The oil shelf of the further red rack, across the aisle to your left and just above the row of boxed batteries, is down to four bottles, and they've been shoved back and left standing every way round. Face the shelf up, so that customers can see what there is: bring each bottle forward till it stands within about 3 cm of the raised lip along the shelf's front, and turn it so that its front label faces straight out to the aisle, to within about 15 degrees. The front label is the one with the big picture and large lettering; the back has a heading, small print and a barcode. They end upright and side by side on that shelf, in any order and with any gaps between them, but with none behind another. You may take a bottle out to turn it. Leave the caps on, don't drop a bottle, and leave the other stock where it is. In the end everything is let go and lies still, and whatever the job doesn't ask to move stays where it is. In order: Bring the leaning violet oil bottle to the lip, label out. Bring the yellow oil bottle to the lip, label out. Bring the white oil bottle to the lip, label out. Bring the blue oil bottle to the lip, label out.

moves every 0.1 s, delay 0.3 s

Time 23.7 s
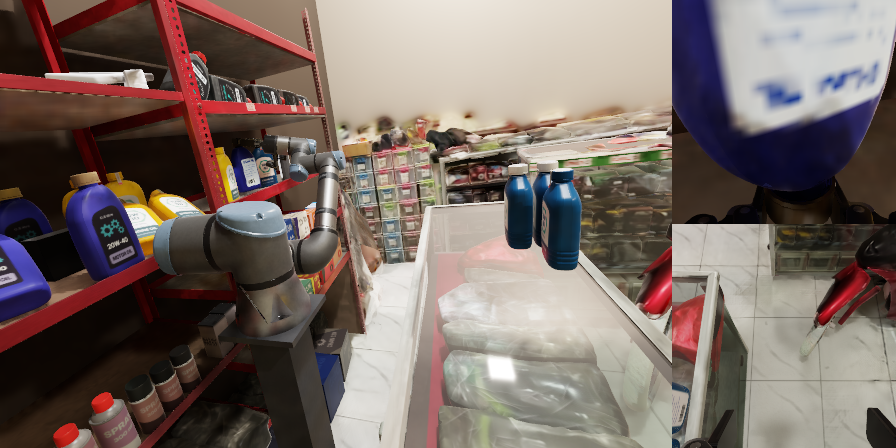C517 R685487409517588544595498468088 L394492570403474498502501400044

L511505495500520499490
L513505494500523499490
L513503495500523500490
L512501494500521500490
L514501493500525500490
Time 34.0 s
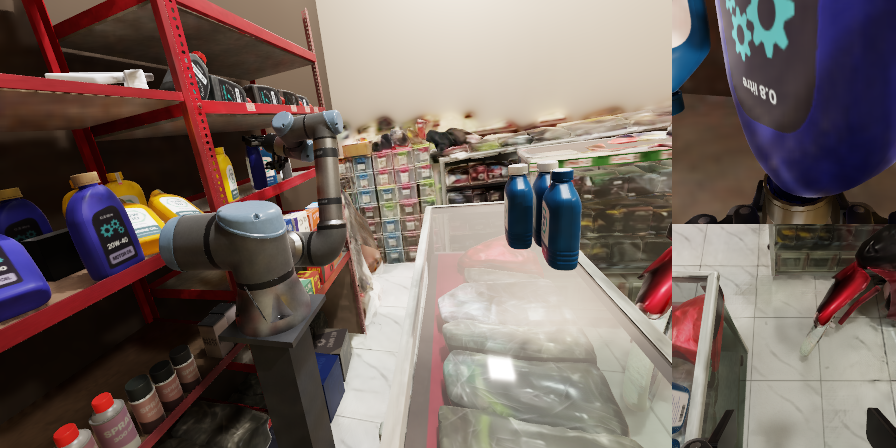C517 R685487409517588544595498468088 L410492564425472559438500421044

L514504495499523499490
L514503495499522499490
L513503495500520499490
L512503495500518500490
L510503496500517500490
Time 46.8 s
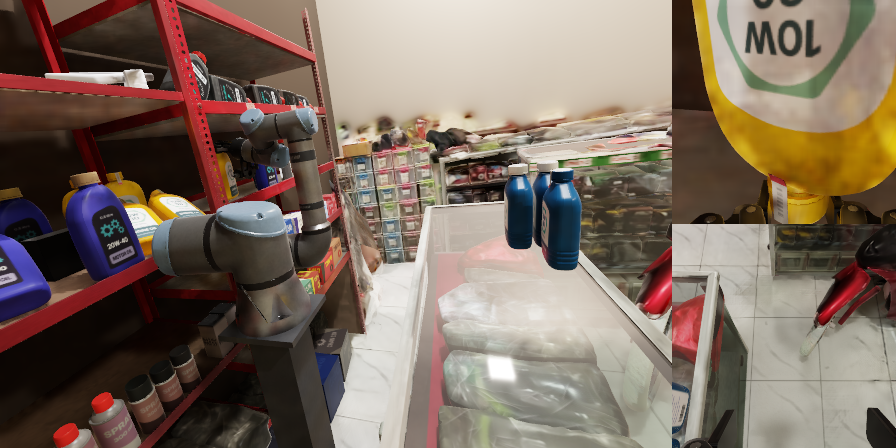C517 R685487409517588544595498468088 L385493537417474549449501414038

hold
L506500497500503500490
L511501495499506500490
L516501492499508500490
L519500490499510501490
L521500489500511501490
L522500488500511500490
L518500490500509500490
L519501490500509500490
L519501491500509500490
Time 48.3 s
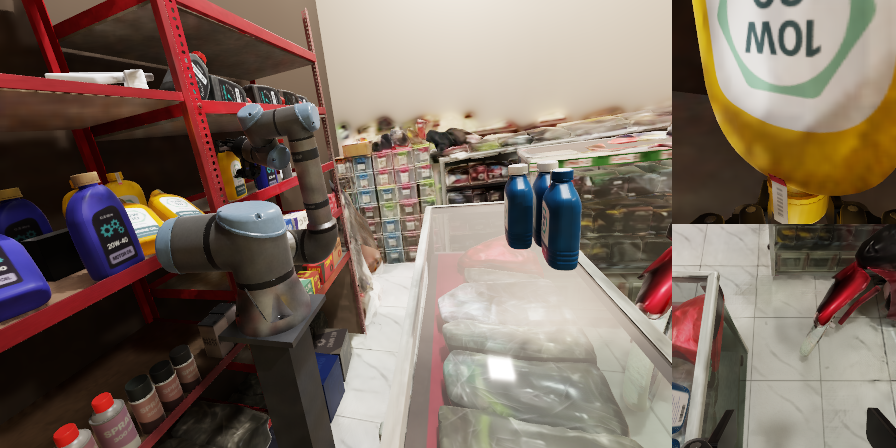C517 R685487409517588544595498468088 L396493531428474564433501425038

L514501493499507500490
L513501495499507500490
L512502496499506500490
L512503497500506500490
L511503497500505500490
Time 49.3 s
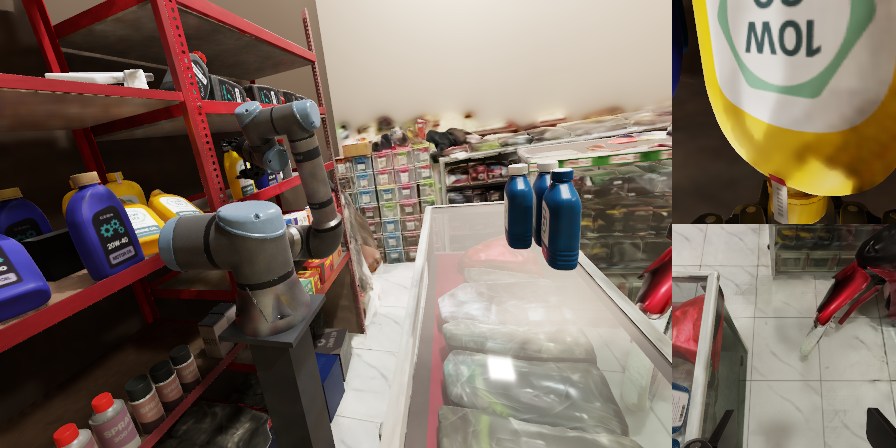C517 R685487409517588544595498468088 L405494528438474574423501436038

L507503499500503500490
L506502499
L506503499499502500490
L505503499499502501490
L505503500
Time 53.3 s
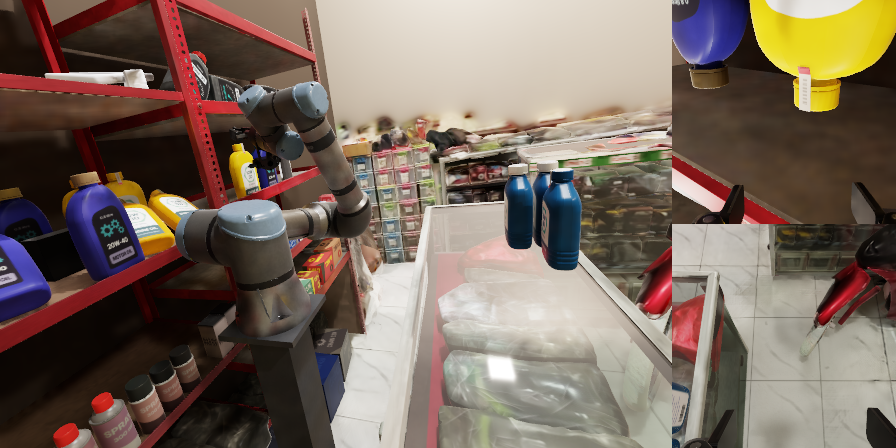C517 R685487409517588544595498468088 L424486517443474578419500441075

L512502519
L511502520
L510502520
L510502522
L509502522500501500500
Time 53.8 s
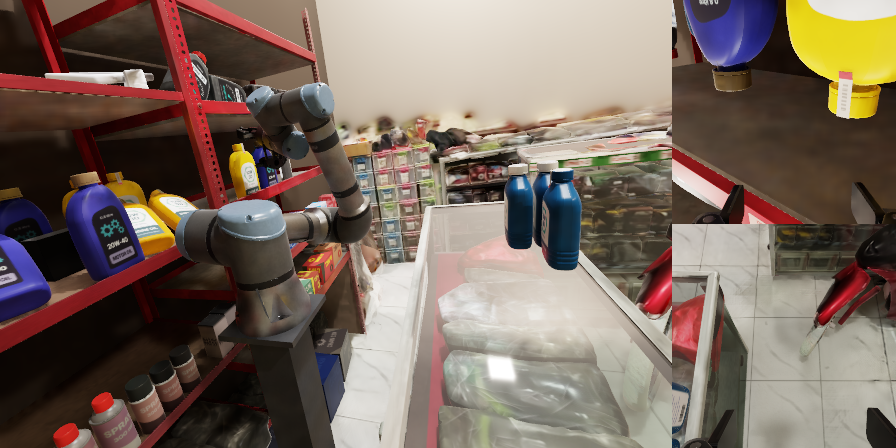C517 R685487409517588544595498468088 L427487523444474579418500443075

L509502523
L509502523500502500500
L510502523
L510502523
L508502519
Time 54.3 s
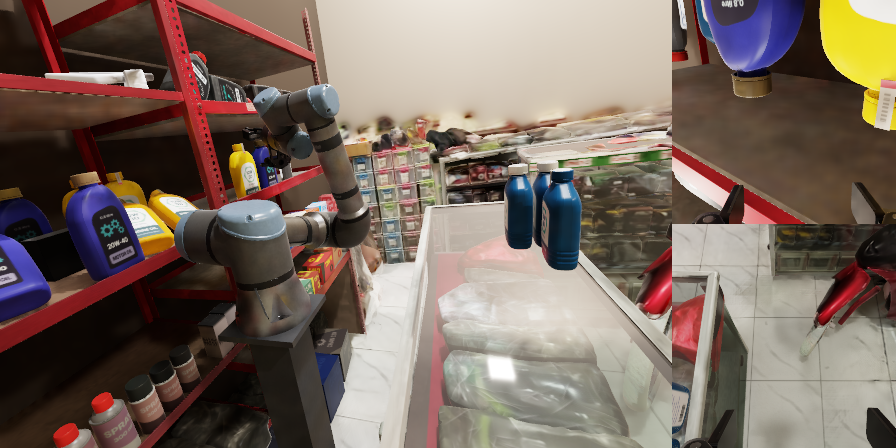C517 R685487409517588544595498468088 L430487529445474580418500443075

L508502519
L508502520500502500500
L509502521
L509502522
L509502523
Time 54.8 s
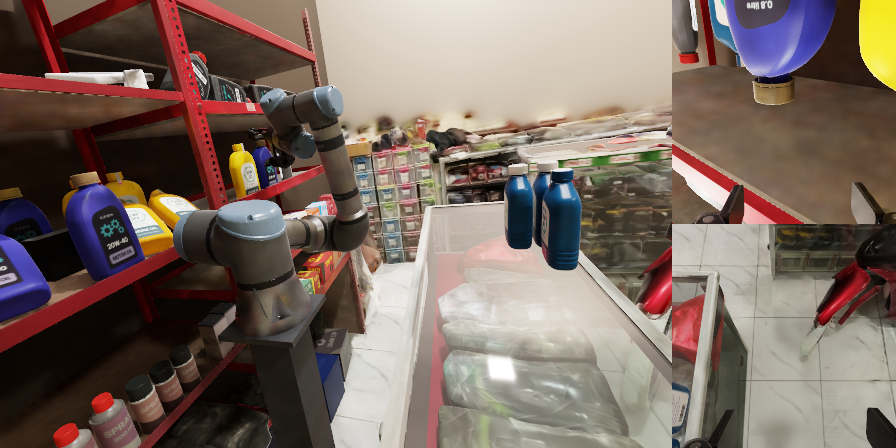C517 R685487409517588544595498468088 L433488535446474580417500444075

L509502523
L509502523500502500500
L510502523
L508502519
L508502520
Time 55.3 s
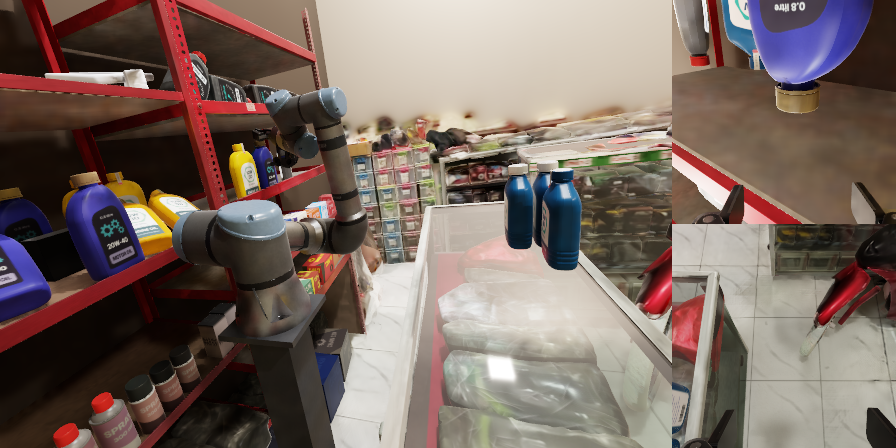C517 R685487409517588544595498468088 L435489541447474581416500445075

L508502520
L509502521
L509502522501501500500
L510502523
L510502523500502500500
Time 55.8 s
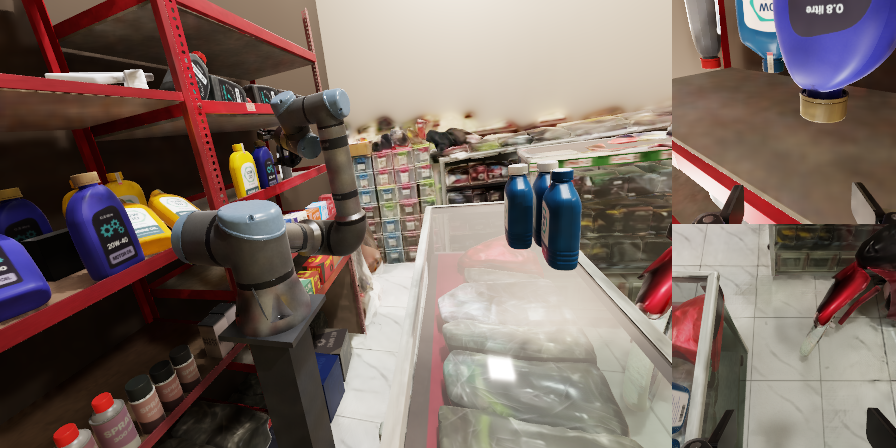C517 R685487409517588544595498468088 L438489548448474582415500447075

L510502523
L509502523
L508502519
L508501519500502500500
L508502520
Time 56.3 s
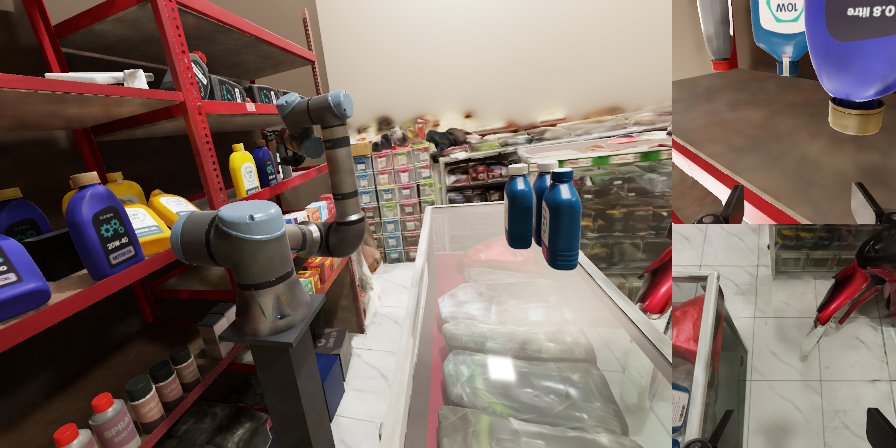C517 R685487409517588544595498468088 L440490555450474582415500448075

L508502521
L509502522
L509502523
L509502523501501500500
L510502524
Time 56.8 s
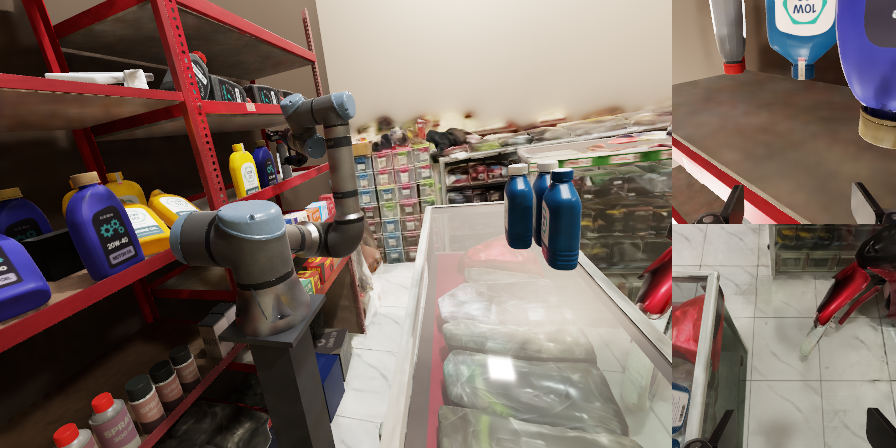C517 R685487409517588544595498468088 L442491560451475583414500449075

L510502524501502500500
L508502519
L507502519
L507502520
L507502521
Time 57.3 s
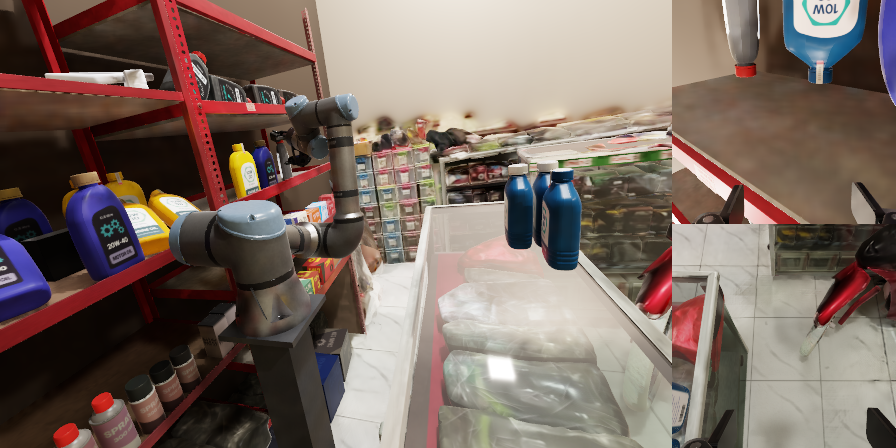C517 R685487409517588544595498468088 L445491568452474584413500450075

L507502523500501500500
L507501523
L507501524500502500500
L507500523
L507500524
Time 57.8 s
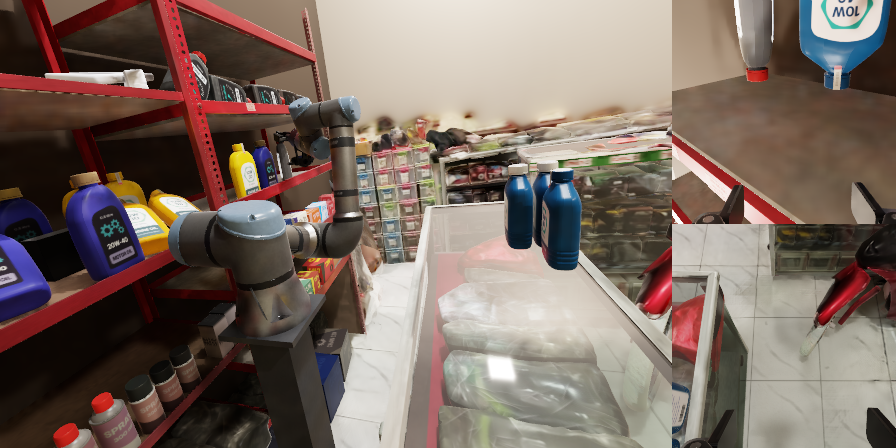C517 R685487409517588544595498468088 L447493574453474584413500451075

L506499519
L504499520
L502499520
L501500522
L500500523501501499500
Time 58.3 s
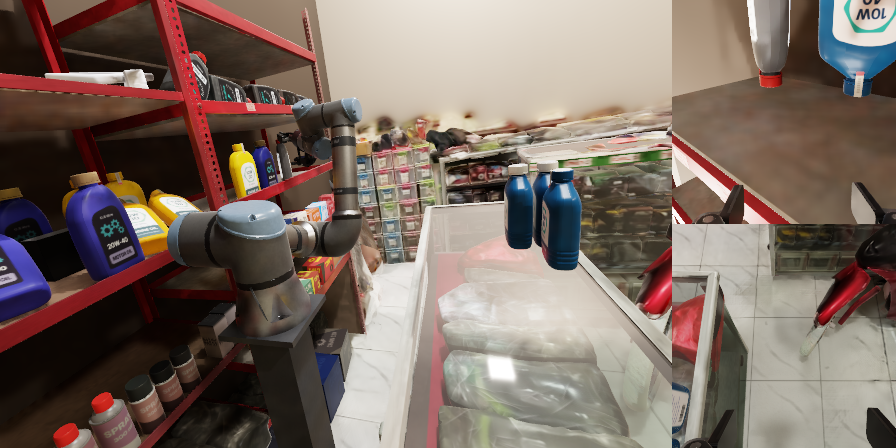C517 R685487409517588544595498468088 L449493581454474585412500452075

L500500524
L499500521
L497500521
L495499521
L494499522
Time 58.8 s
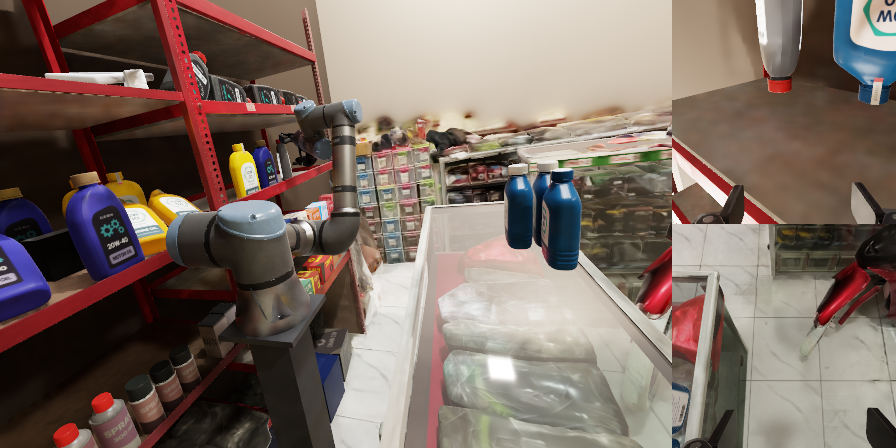C517 R685487409517588544595498468088 L449494588454474585412500453075

L492499522
L492500522
L491500523
L491500523
L491500523
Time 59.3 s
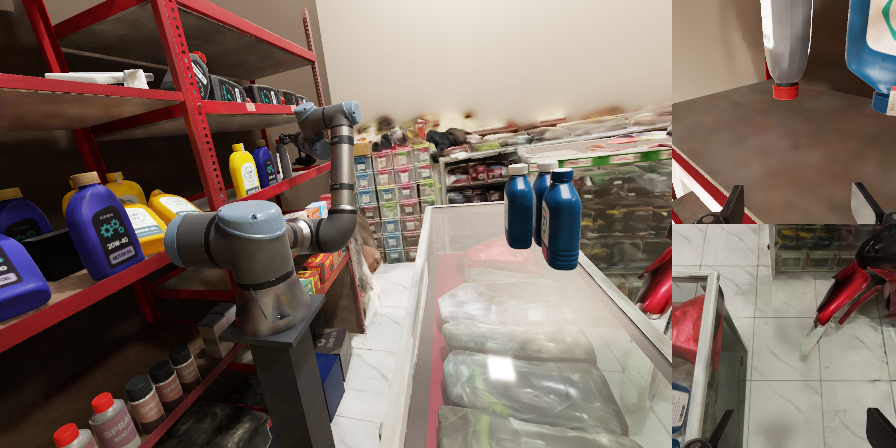C517 R685487409517588544595498468088 L448495594454474585412500453075

L493499518
L493499518
L492499518
L491499519
L490499520
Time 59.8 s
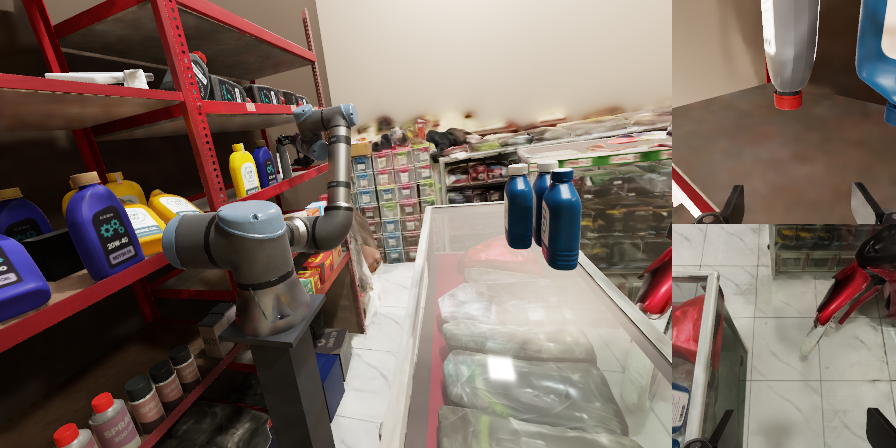C517 R685487409517588544595498468088 L445495601454474585412500453075

L490499521
L490499521
L490499520
L491499519
L492499517
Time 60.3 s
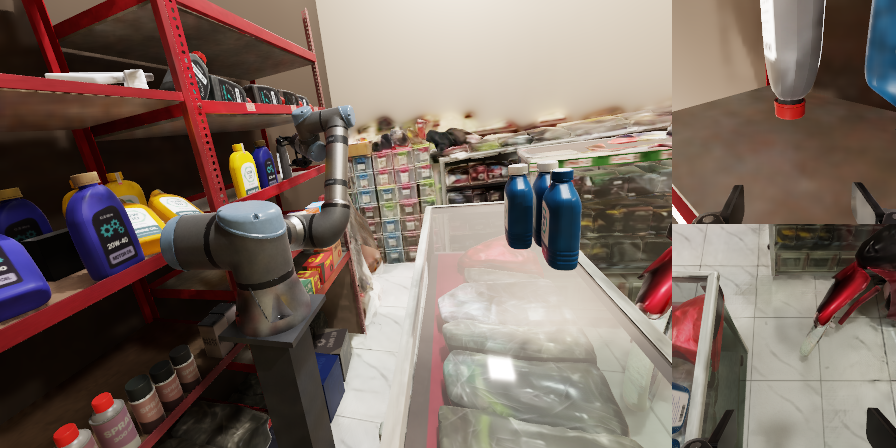C517 R685487409517588544595498468088 L442496607454474585412500453075

L493499514
L494498512
L495498511
L495498510
L495498510
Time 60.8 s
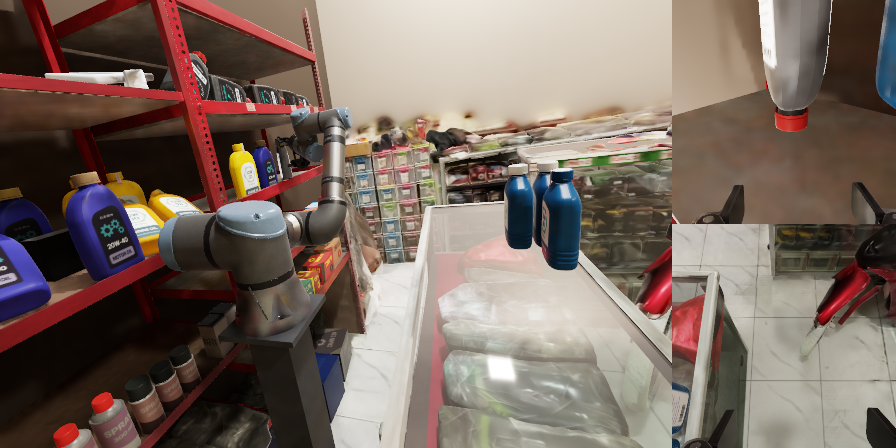C517 R685487409517588544595498468088 L440497612454474585412500453075

L495498509
L496498509
L496498508
L497498507
L497497506
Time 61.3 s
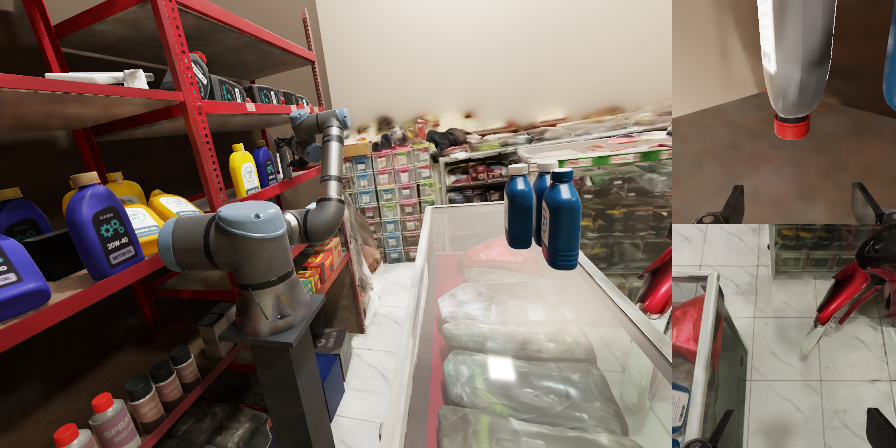C517 R685487409517588544595498468088 L438497615454474585412500453075

L498497505
L498497505
L498497504
L498497504
L498497504
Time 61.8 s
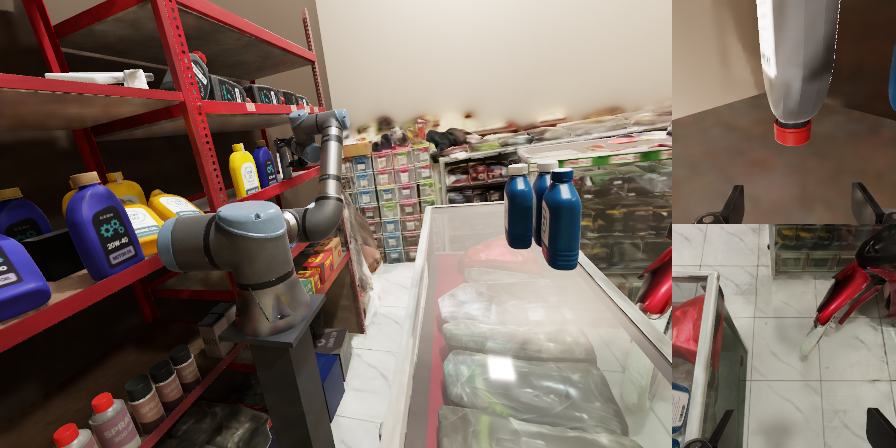C517 R685487409517588544595498468088 L437497617454474585412500453075

L498497504
L498497504
L498497503
L499498503
L499498503
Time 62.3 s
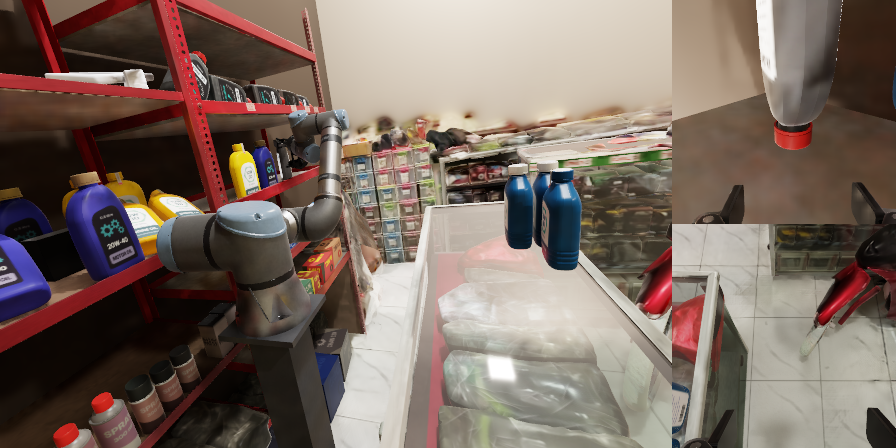C517 R685487409517588544595498468088 L436497619454474585412500453075

L499498503
L498497503
L499497503
L499497502
L499497501
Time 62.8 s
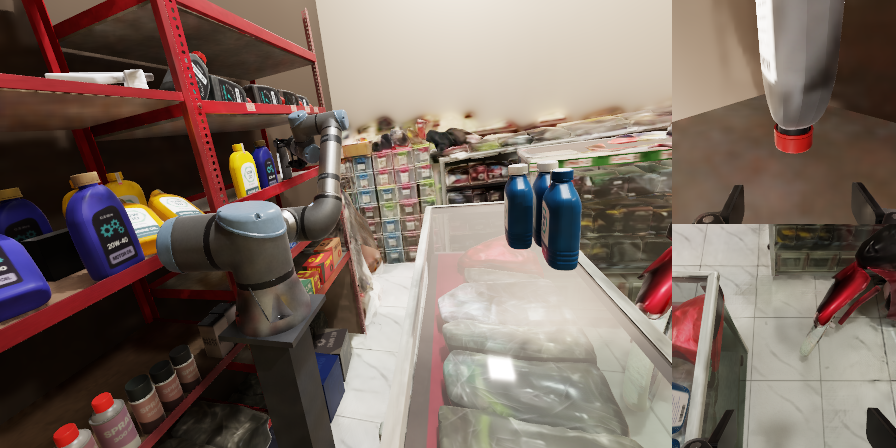C517 R685487409517588544595498468088 L436498620454474585412500453075

L500497500
L500497500
L500497500
L500497500
hold
hold
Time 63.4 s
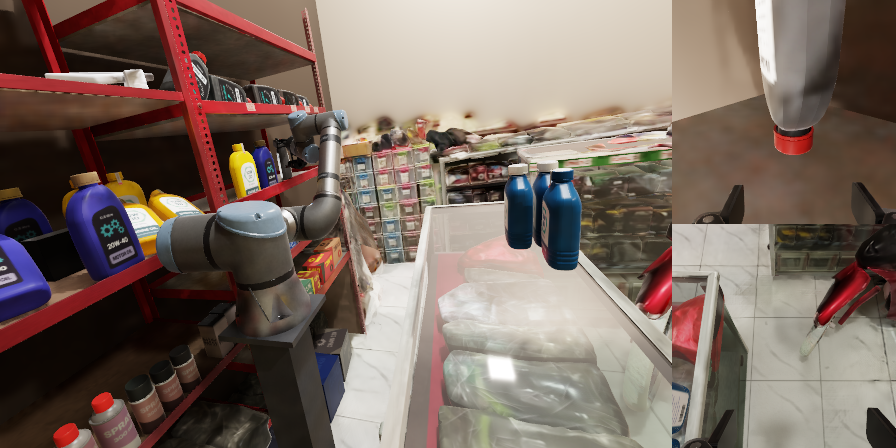C517 R685487409517588544595498468088 L436497620454474585412501453075

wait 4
L498500504499499500500
L496500508
L493499513499498500500
L491499517500497500500
L490499519500497500500
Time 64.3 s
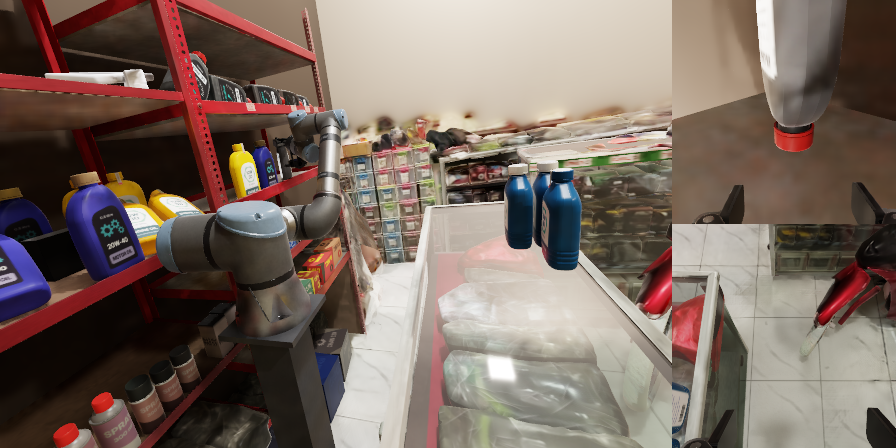C517 R685487409517588544595498468088 L436497621454474585412501453075

L489500521500496500500
L488500521500496500500
L488500521500497500500
L489500520500497500500
L490500518
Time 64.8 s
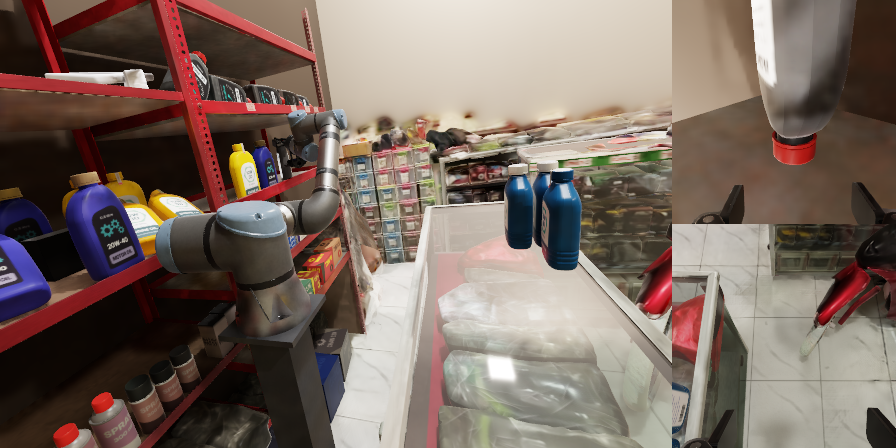C517 R685487409517588544595498468088 L433497626452475584413501450075

L491500517500497500500
L493500513
L493500512
L493500511
L494499510
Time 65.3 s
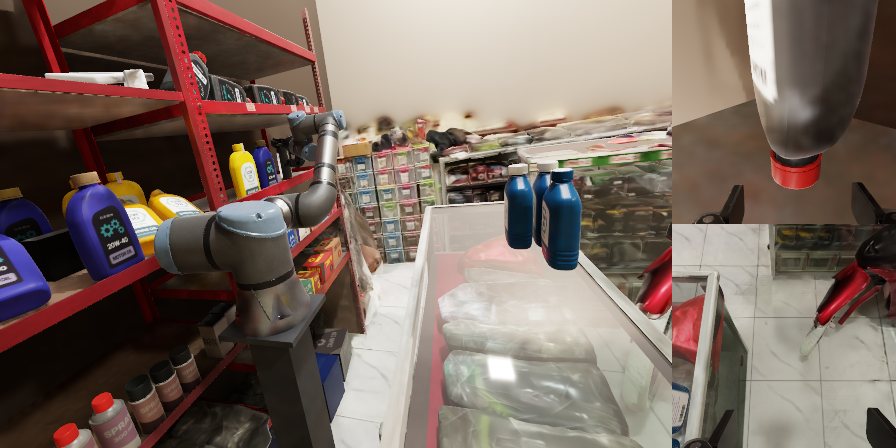C517 R685487409517588544595498468088 L430497632449475582415501448075

L494499510
L495499509
L495500508
L495500507
L496500507
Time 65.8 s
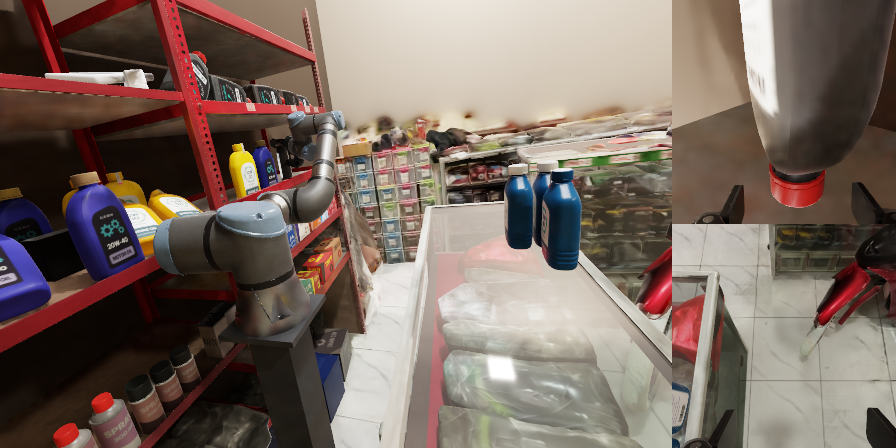C517 R685487409517588544595498468088 L428497635448475582415500447075

L496500506
L497500504500500500460
L498500503500500500460
L499500502500500500460
hold
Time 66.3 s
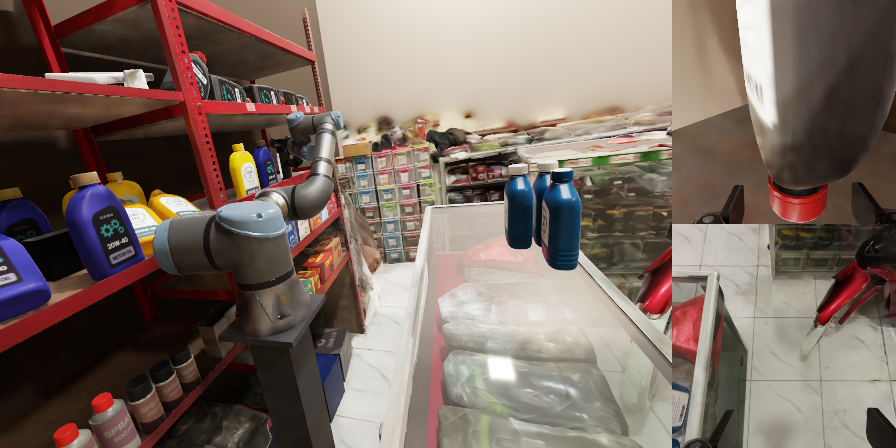C517 R685487409517588544595498468088 L426497637448475582415500447075

L500499501500500500460
L500499501500500500460
L500497500500500500461
L500496500500500500461
L500491500500500500461
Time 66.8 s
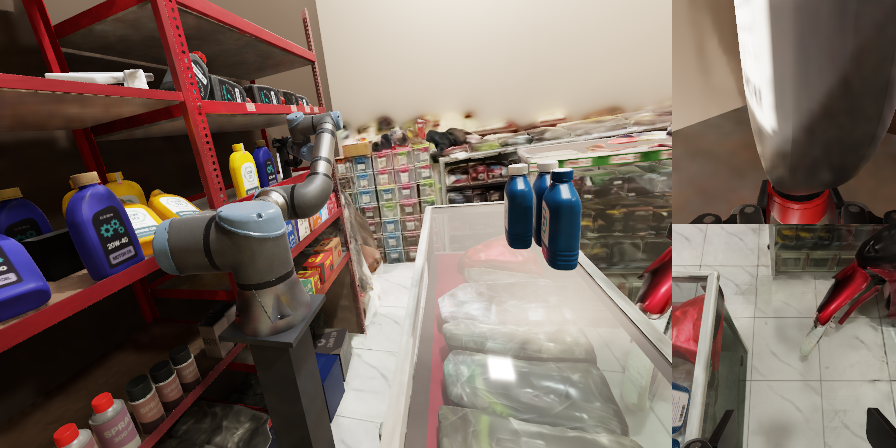C517 R685487409517588544595498468088 L426497637448475582415500447039

L500487500
L500488499
L500490499
L500494499
L500496499
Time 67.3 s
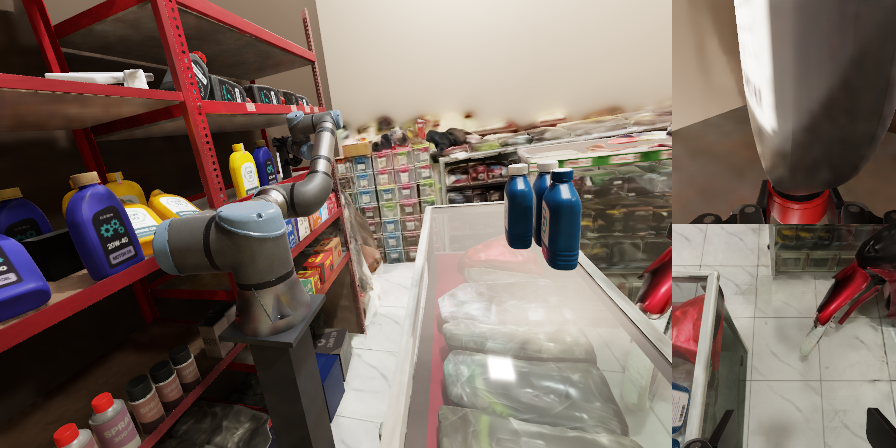C517 R685487409517588544595498468088 L426495638448475582415500447039

L500497499
L500497499
L500498499
hold
hold
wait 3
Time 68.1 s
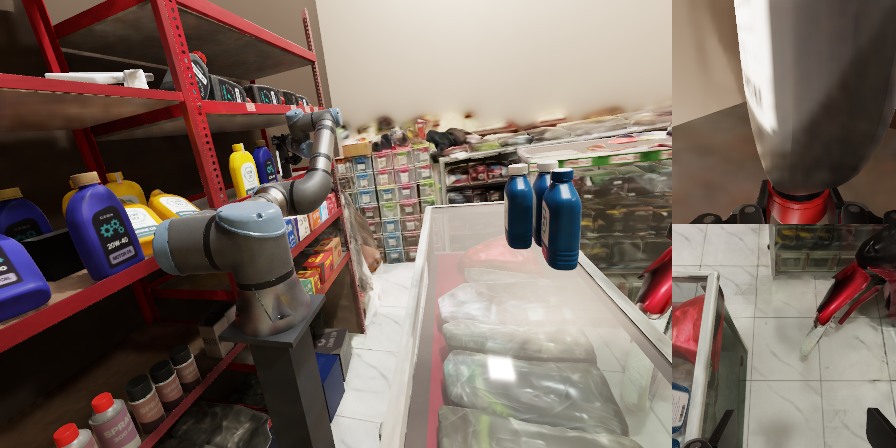C517 R685487409517588544595498468088 L426494637448475582415500447039

L502501497500493500490
L505501494500487501490
L509501490500479501490
L512500486500474500490
L514501484500470500490
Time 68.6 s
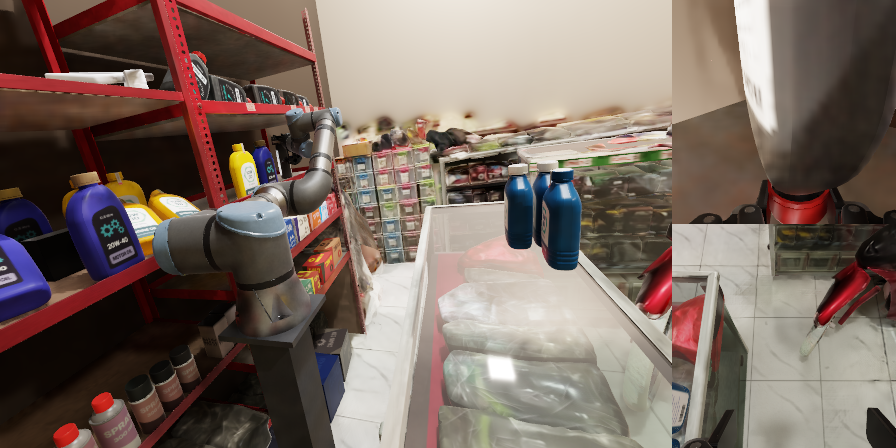C517 R685487409517588544595498468088 L426493637446475580417500444039

L515502482500468500490
L512503486500474499490
L512505486500475499490
L511506487499476499490
L510505488499479499490
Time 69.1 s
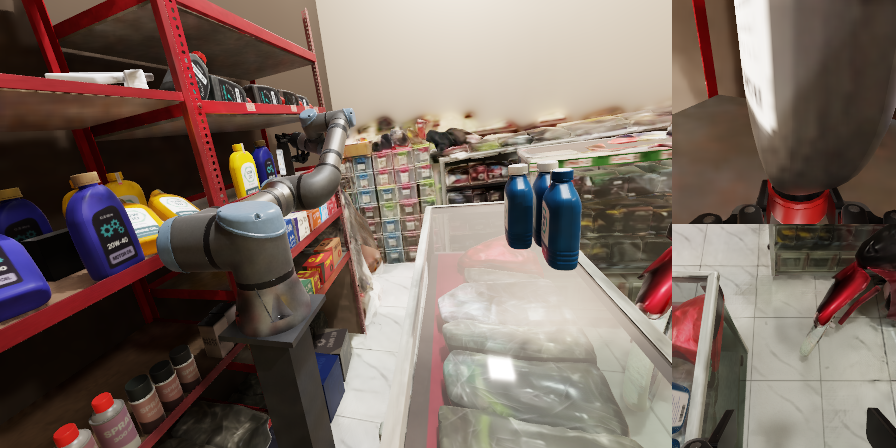C517 R685487409517588544595498468088 L429493633426473561436500423039

L510510489499477499490
L509512490499477499490
L508511491499478499490
L506512493499483499490
L504513494499488499490
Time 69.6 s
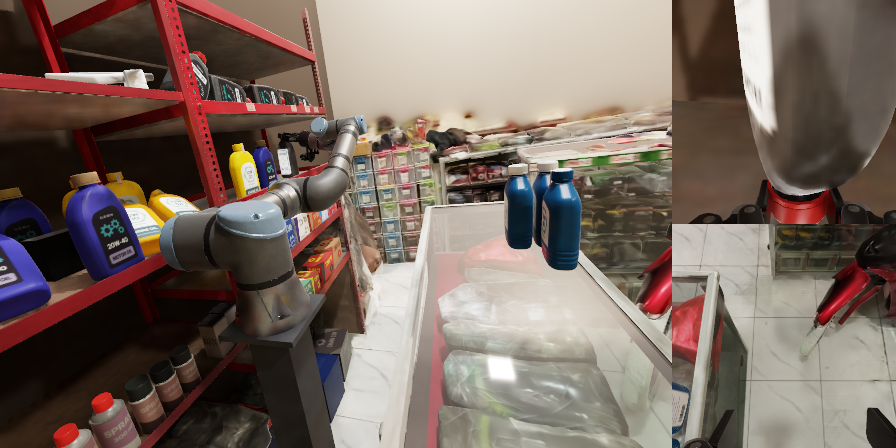C517 R685487409517588544595498468088 L432493629413473542456501410039

L503513495499492500490
L501509496500496500490
L501506498
L501506500
L502506501499500500536
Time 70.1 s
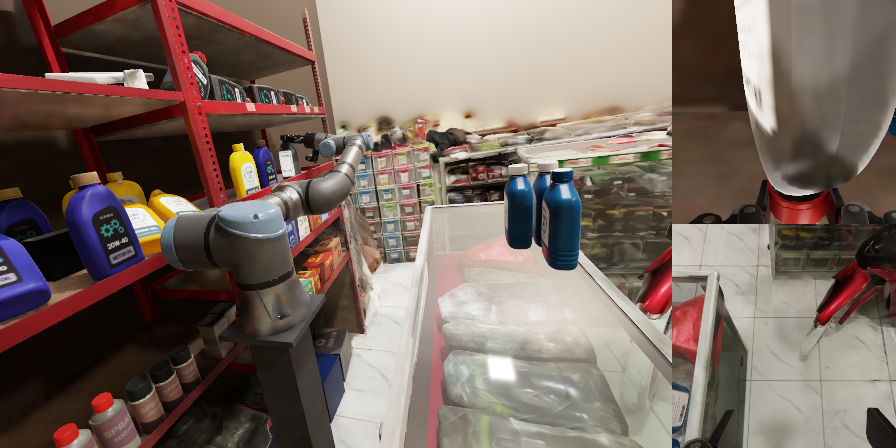C517 R685487409517588544595498468088 L433496627408474530469501405039

L502505501499500500536
L502504501499500500536
L502504500499500500536
L501503501499506500532
L501503502499511500517
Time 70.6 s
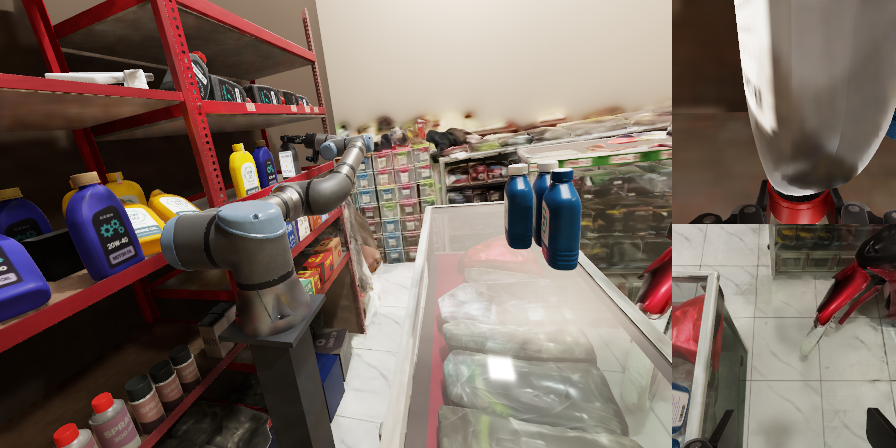C517 R685487409517588544595498468088 L433496627408474529470501405043

L501502504500516501500
L500502502500517500500
L500502501500522500500
L500502501500527500500
L500502501499530500500
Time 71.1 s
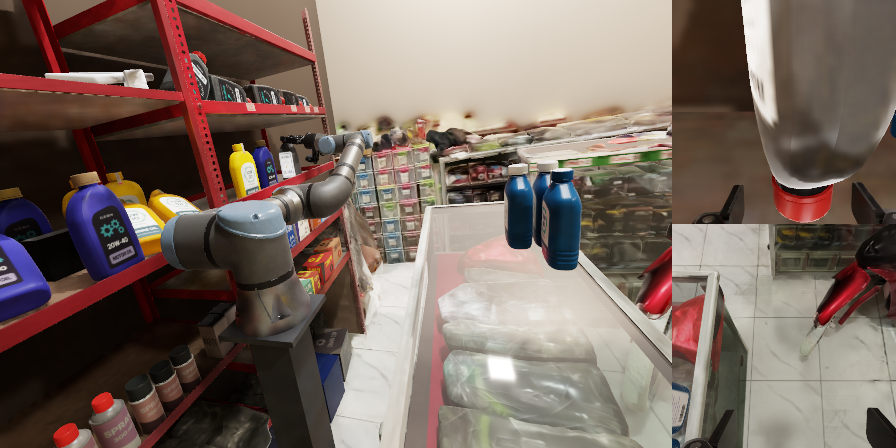C517 R685487409517588544595498468088 L434496628411474537462500408075

L501500501499534499500
L502499501499536499500
L502501502499537498500
L503504502499536498500
L503505502499536498500
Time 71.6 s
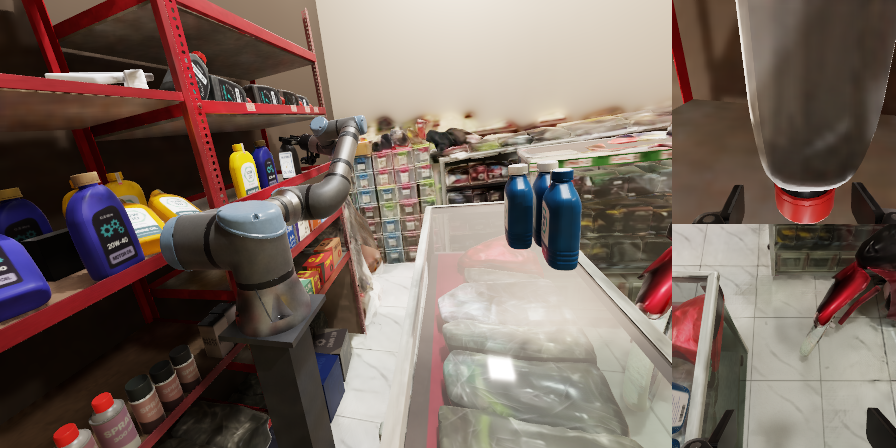C517 R685487409517588544595498468088 L435495629425472560438500422075

L504504501499535499500
L504504501499535499500
L504503500499535499500
L503503500499526500460
L502503500499518500460
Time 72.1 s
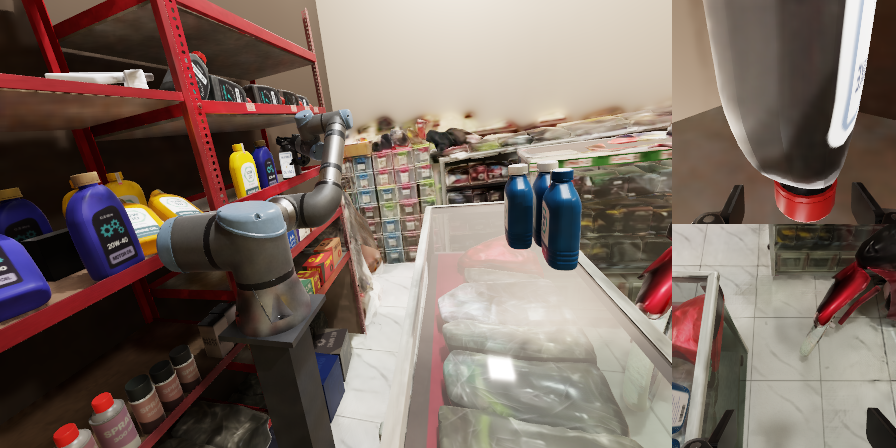C517 R685487409517588544595498468088 L436496629452473584413500450075

L501503500499510500460
L500502500499505500490
L499502501499502500460
L499501501500501500460
L499499501500501500461
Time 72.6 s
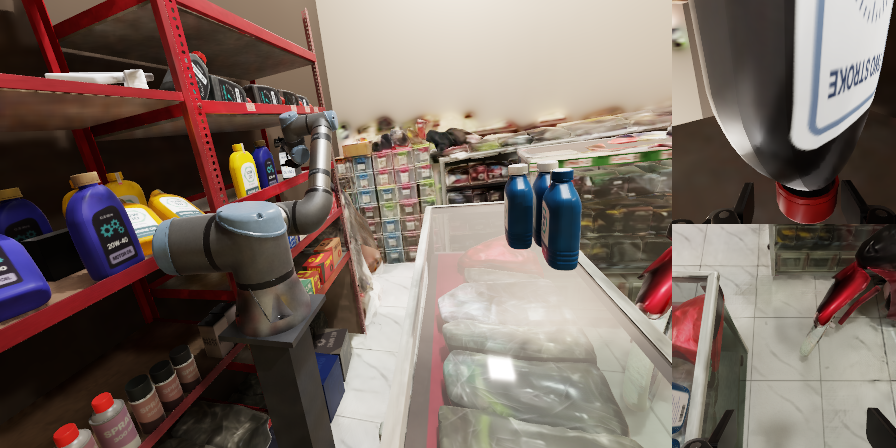C517 R685487409517588544595498468088 L437496630472474592404500471048

L499498501500500500461
L499493501500500500461
L499489500
L499489500
L499490499
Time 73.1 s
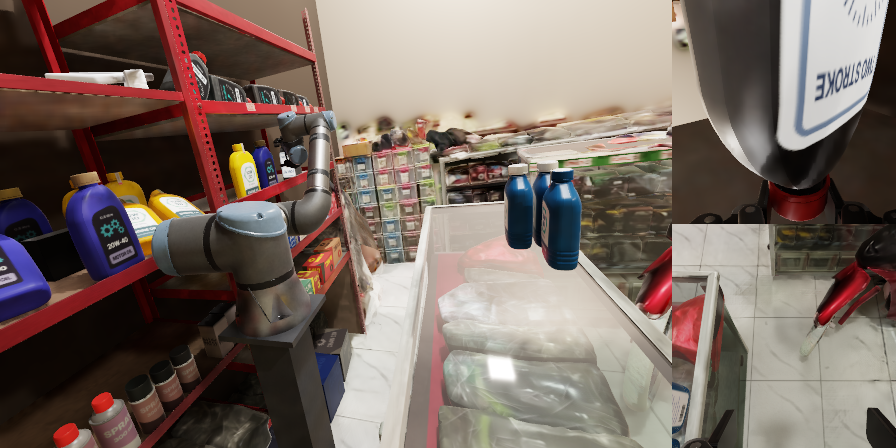C517 R685487409517588544595498468088 L437496630473474593404500472039

L499490499
L499492499
L499494499
L499494499
L499495499
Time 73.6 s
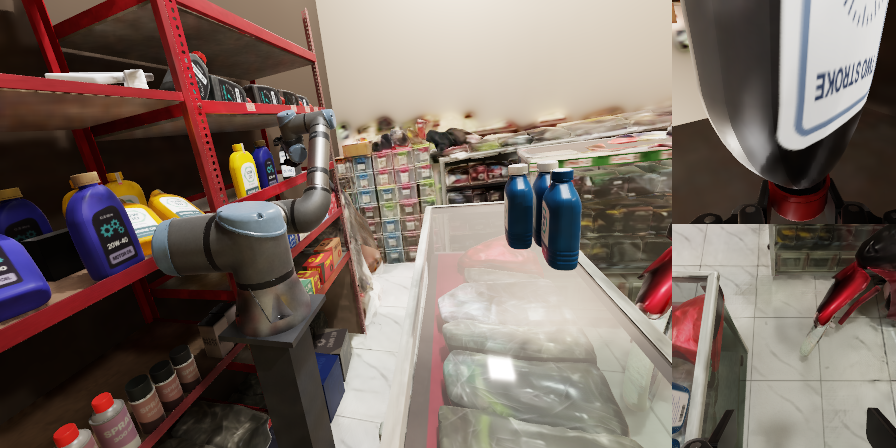C517 R685487409517588544595498468088 L437495630473475593404500472039

L499496500
L500497500
hold
hold
hold
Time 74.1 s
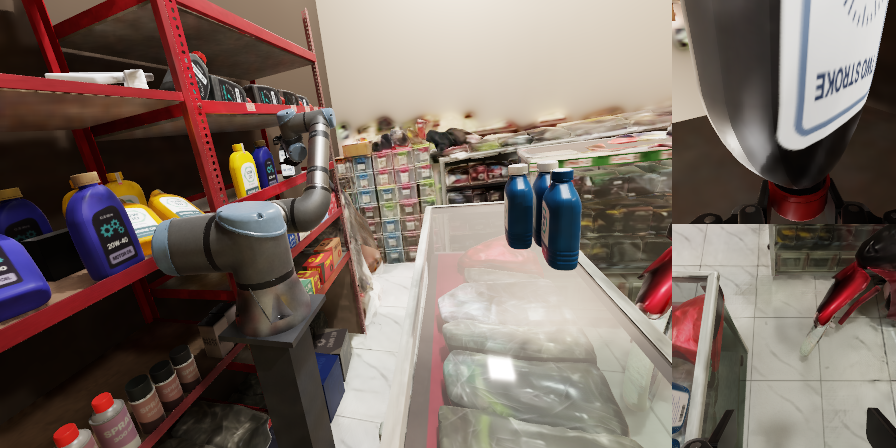C517 R685487409517588544595498468088 L436494630473474593404500472039

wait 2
L500501499500497500490
L500501499500494500490
L499501498500486500490
L499501498500478500490
L498500497500472499490
L497500496500468499490
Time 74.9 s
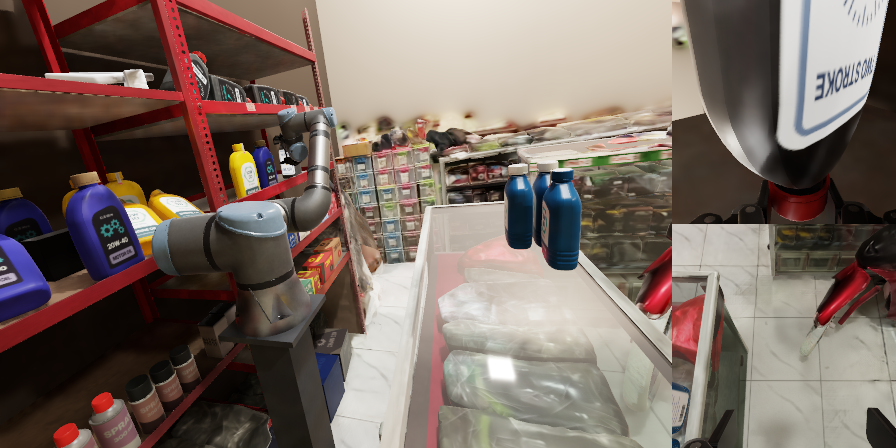C517 R685487409517588544595498468088 L437493630470474592405500469039

L497501496499466499490
L496501496499466499490
L497502495499466499490
L497503495499466500490
L497504495500465500490
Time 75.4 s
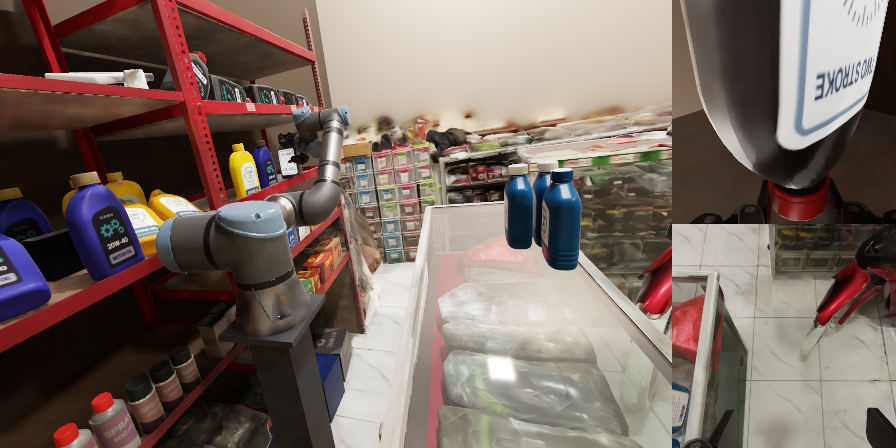C517 R685487409517588544595498468088 L436493629443474578419500441039

L498505495500465499490
L499507495500465499490
L500506497500470499490
L500508496499474498490
L500512497498481499490
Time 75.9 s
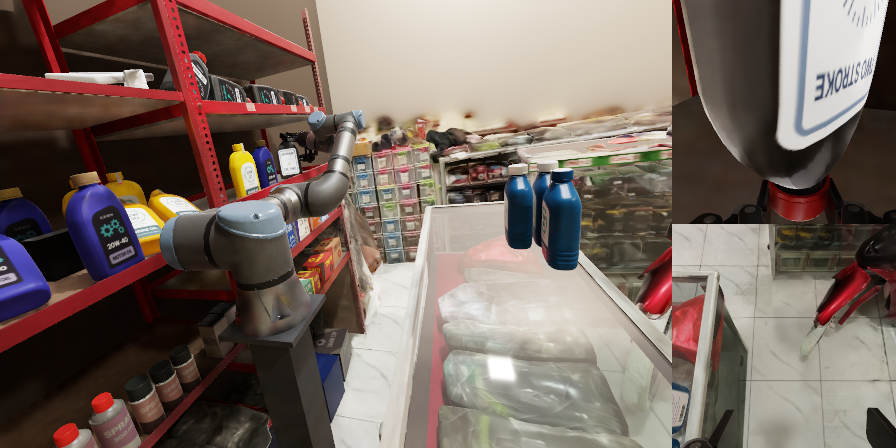C517 R685487409517588544595498468088 L435493628419472552446500416039

L499513497498486499490
L499512498499491499490
L499511499499495499490
L500509500
L500507500
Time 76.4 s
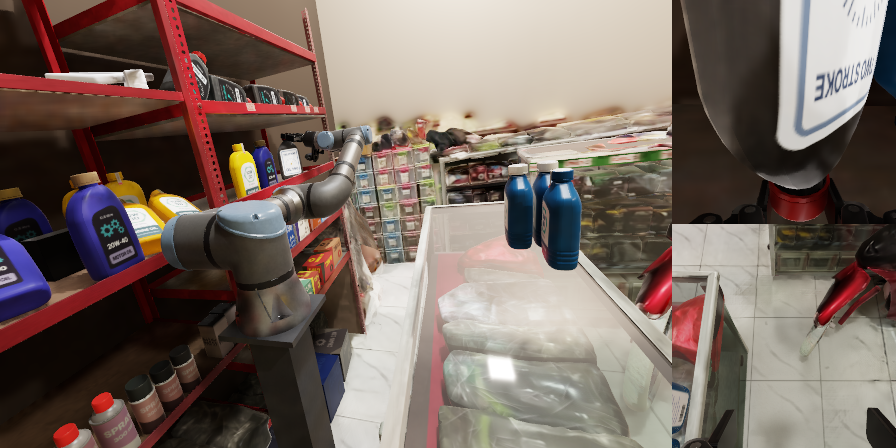C517 R685487409517588544595498468088 L435494627410474534464501407039

L500506500499500500536
L501505500499500500536
L501504500500500501536
L501503500500500501536
L501502501500504501532
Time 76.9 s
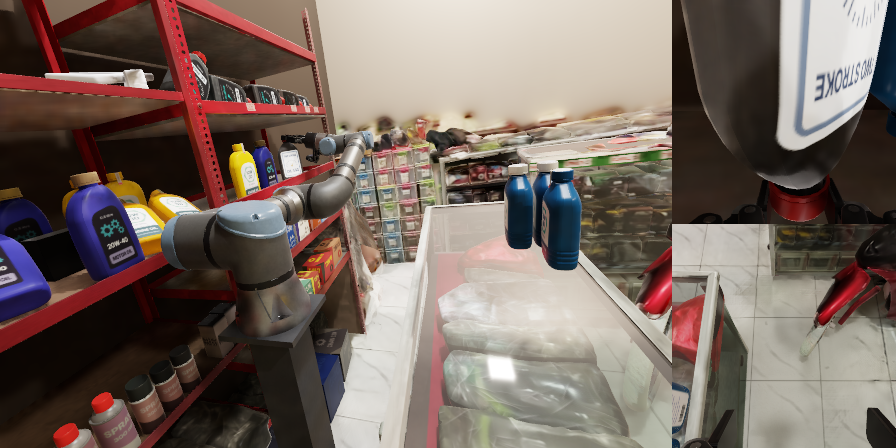C517 R685487409517588544595498468088 L434496627409474533466501406039

L500502502499508500517
L500501503499517500500
L501501503499523500500
L501502503500529500500
L500500502500533499500
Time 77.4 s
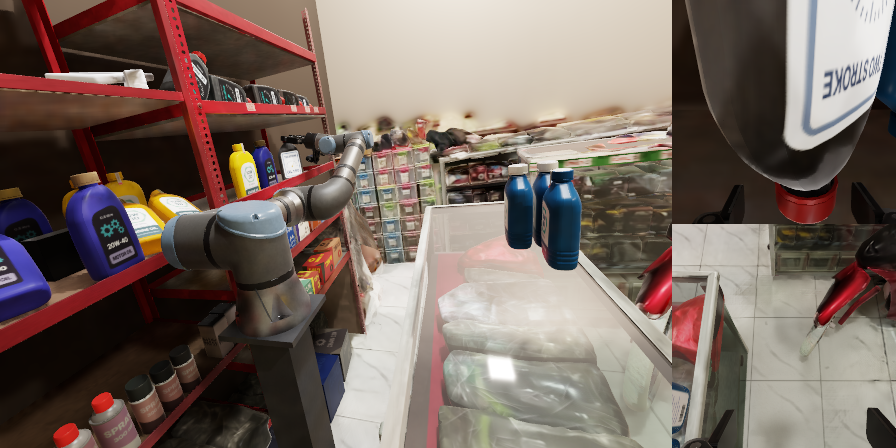C517 R685487409517588544595498468088 L435496627410474535463500407075

L501499501500536499500
L501500501499538498500
L502502501499539498500
L503506502498539498500
L504506501498537498500
